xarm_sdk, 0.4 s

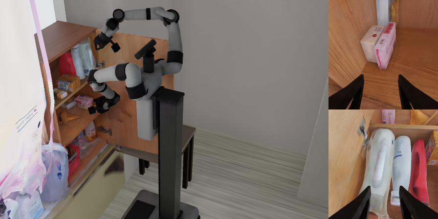R 360 -124 507, 55 -18 -81, 9 98 -15, 38. L 439 -139 82, 87 -35 -34, 31 -13 94, 46. Camera -838 1714 1545, 32 -76 -56, -92 -39 0
right.set_servo_cartesian([359.9, -123.7, 506.7, -169.3, 34.0, -179.4])
right.set_gripper_position(355)
left.set_servo_cartesian([438.6, -139.1, 81.9, 109.7, -0.1, 67.9])
left.set_gripper_position(436)

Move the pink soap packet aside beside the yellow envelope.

right.set_servo_cartesian([360.0, -123.7, 506.8, -169.3, 34.0, -179.4])
right.set_gripper_position(364)
left.set_servo_cartesian([464.4, -153.2, 68.7, 109.7, 0.4, 67.3])
left.set_gripper_position(435)
